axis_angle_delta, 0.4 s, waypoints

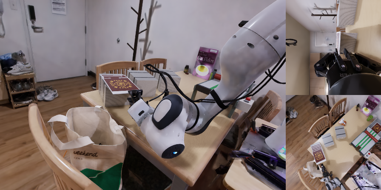R 587 382 136, 93 -37 0, 0 0 -100, 31. Camera 152 821 439, 58 -70 -42, -71 -68 15

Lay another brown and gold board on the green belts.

position: 0.7 -0.4 0.1; rotation: -0.68 -0.02 -0.73 0.1; gripper: 3.0
